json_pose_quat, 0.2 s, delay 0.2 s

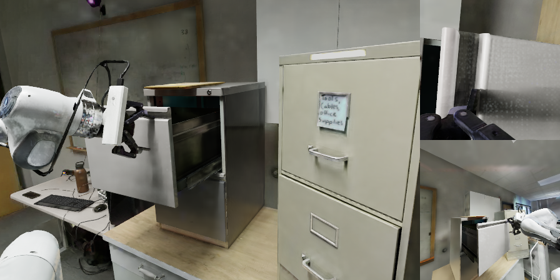R 381 17 574, 92 -15 -37, -38 -7 -92, 88. Camera -174 -560 735, 81 54 -23, 55 -83 -5
{"arm": {"position": [0.381, 0.017, 0.574], "rotation": [0.334, -0.576, 0.593, -0.453], "gripper": 0.088}}

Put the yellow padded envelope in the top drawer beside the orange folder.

{"arm": {"position": [0.375, 0.016, 0.581], "rotation": [0.345, -0.583, 0.606, -0.417]}}
